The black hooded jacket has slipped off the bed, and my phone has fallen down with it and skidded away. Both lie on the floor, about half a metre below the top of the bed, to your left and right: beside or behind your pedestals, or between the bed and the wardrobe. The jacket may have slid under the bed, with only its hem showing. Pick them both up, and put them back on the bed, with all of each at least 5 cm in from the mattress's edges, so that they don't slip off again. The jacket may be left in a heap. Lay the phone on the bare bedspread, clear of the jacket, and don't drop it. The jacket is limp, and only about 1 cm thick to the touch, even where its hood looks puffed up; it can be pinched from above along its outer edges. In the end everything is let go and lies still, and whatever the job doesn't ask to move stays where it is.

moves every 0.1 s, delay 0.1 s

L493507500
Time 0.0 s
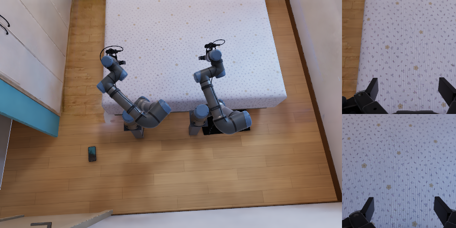C572 R577899495496588547599499510087 L398903482500589546600496507088

L486513500
L470529499498500500500
L460540499497500500500
L448551496496499500500
L445554493496499500500
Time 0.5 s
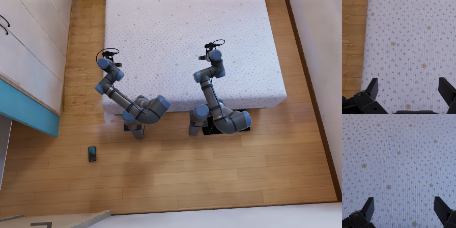C572 R577899495496588547599499510087 L384916482500590544600497507088

L442556489496499500500
L442556486496500500500
L443555482496499500500
L444555480496499499500
L445555476496499499500
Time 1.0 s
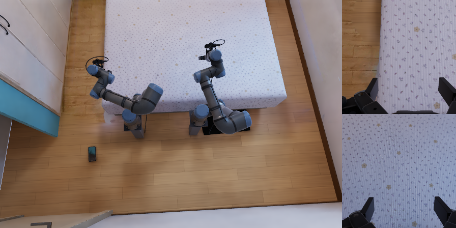C572 R577899495496588547599499510087 L358941475499593538600497509088

L446555473496500500500
L447554469496500500500
L449554468496500500500
L450553465496499499500
L452553463495499500500
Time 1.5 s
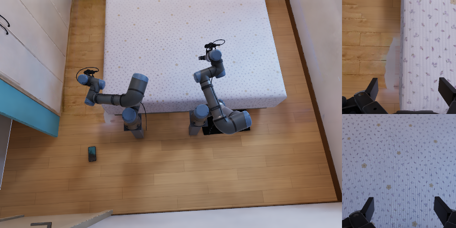C572 R577899495496588547599499510087 L334966461500595532599497510088

L453553459496499500500
L455553457496500500500
L458552454496500499500
L460552452496499500500
L461551450496499500500
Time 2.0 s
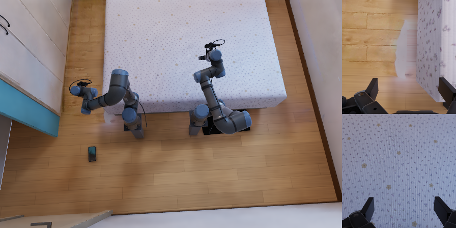C572 R577899495496588547599499510087 L314990441500597525599497511088

L463551448496499500500
L466551446496500499500
L468550444496500500500
L471550442496500500500
L474549442496499500500
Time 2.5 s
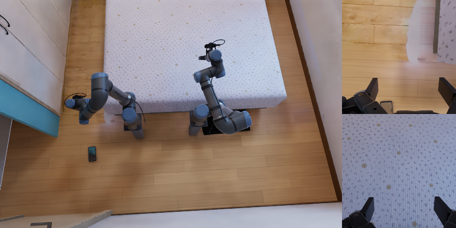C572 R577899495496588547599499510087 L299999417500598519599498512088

L477550440496499500500
L479549439496499500500
L483549437496500500500
L485549436496499500500
L490549435496499500500
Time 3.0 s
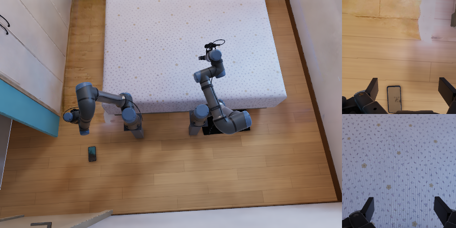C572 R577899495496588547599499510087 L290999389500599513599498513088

L493549435496499500500
L498550436497500500500
L499552437497500500500
L501554439497500500500
L501556440496500500500
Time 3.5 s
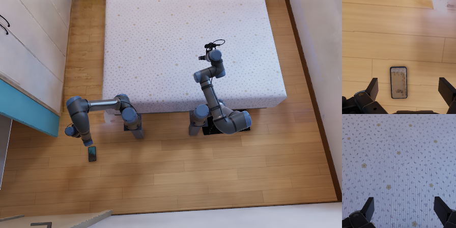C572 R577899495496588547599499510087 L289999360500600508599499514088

L504559444496499500500
L504561447496499499500
L505566453496499499500
L505569457496500500500
L505568471
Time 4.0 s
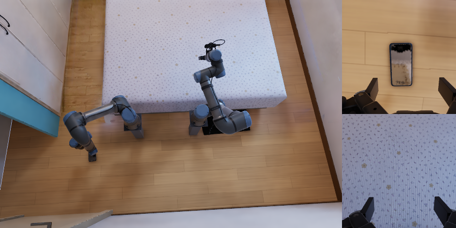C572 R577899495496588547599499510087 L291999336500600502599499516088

L504564481
L502547492
L502532496
L501513500
L500506500
